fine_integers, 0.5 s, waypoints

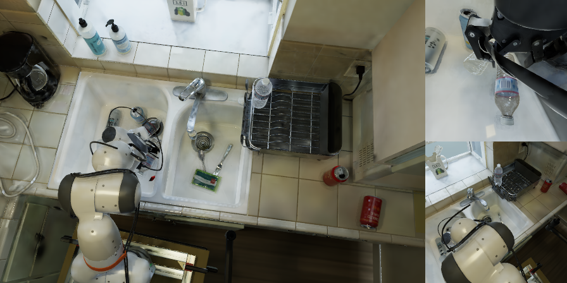R 513 86 -173, 16 -22 -96, -16 -97 20, 80. Camera 175 -305 1289, 29 6 -96, 21 -98 0
51277,8553,-17338,29091,-2178,2596,7969

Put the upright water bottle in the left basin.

54891,7230,2065,29101,-2395,3731,8724
